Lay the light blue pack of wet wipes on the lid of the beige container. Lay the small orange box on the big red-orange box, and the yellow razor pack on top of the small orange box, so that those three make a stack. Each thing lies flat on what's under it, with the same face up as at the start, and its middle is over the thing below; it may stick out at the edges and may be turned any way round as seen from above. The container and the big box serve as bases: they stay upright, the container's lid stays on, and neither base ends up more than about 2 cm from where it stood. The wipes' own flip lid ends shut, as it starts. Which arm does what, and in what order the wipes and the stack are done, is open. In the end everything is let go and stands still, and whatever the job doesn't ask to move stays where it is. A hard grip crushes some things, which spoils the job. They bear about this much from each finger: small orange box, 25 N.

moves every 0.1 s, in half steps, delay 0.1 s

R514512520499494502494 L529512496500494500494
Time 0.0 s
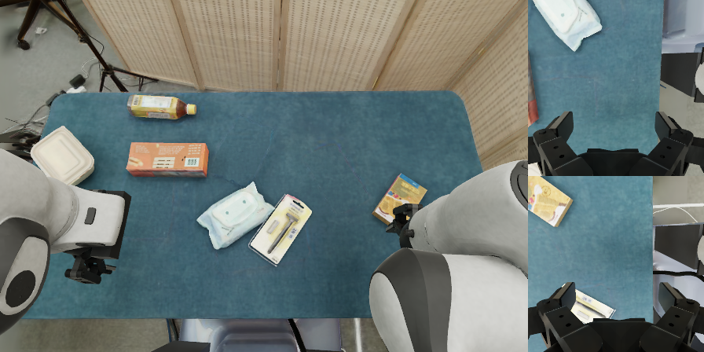C569 R558643263500600497493497400085e551556148 L431642269501600498496498400085e426557152

R527522540501490503494 L555524493501490498494
R536530553500488504500 L571532492501488498500
R533528550499488502495 L565528494501488498495
R531522546499488502495 L564526496499488497495
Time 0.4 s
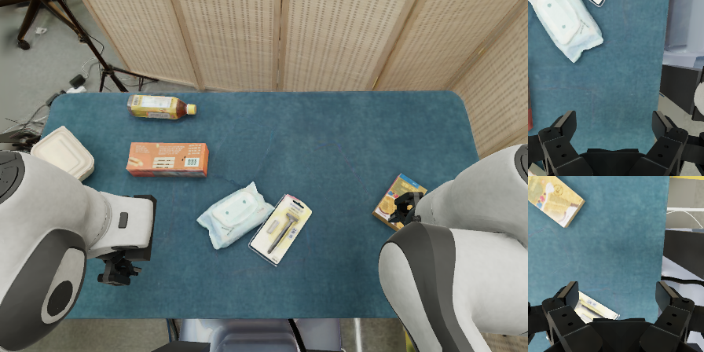C569 R562647269498600498499498400079e553553155 L440646268502600499502498400079e426557152

R529522545501488503500 L566526497499488497500
R530526544500488504494 L566530497501488498494
R528526543500488504494 L565528499501488498494
R525524544500488504500 L568528498501488498500
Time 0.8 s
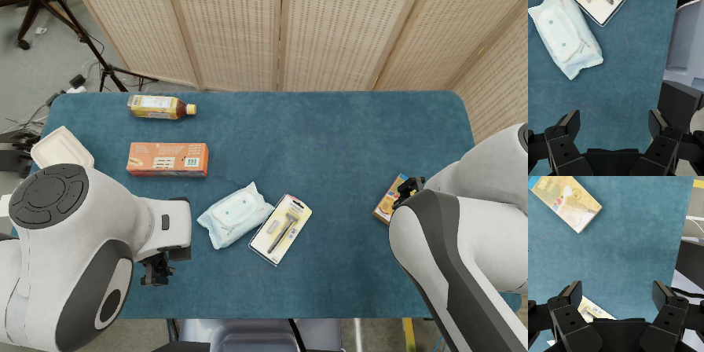C569 R569653279496600497509498400070e555550169 L455652267504600499512499401069e427556155

R525524544500488504495 L566528501501488498495
R524524541498488504495 L566526501501488498495
R525524539498488504500 L565526499499490497500
R525524539500488504495 L568526502499490497495
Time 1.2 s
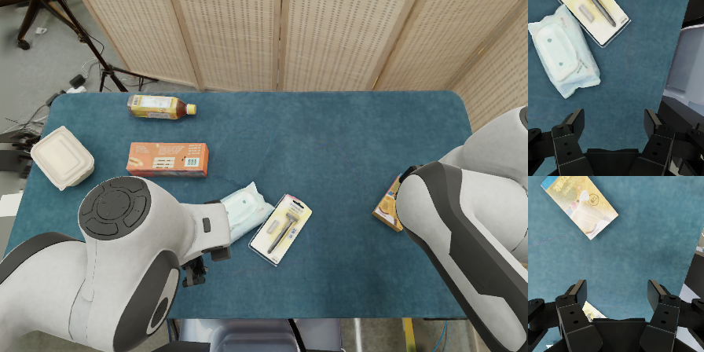C569 R575658288494600497518498402063e557549181 L468657267505600500520499402062e429554160

R525524539500488504495 L567526504502488496495
R524524537500488504500 L567526504501488498500
R522524537498488504495 L565526503501488498495
R523524536498490504495 L568526507501488498495
